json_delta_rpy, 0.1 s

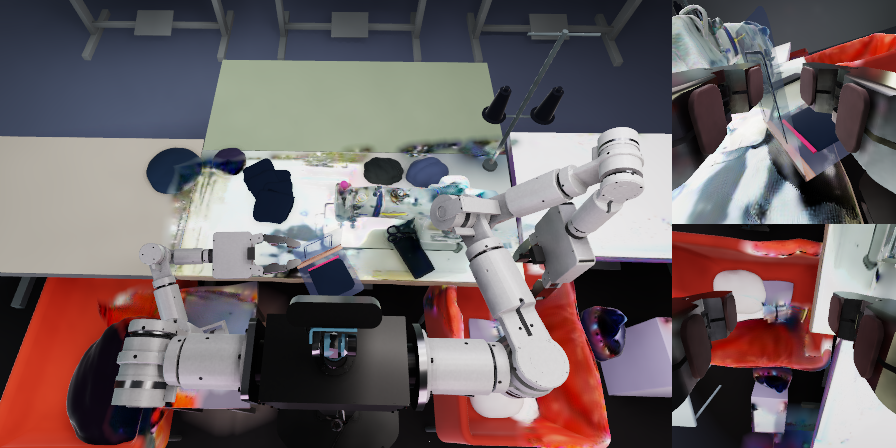R 258 -518 331, -3 -1 -100, 100 2 -3, 101. L 404 138 134, 9 -99 -9, -95 -6 -32, 49. Camera -129 -10 1393, 46 2 -89, 2 -100 -1

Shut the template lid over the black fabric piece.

{"left": {"position": {"x": -4.6, "y": -2.4, "z": -1.6}, "rotation": {"roll": 0.2, "pitch": -2.6, "yaw": -0.1}, "grip": 0.47}}
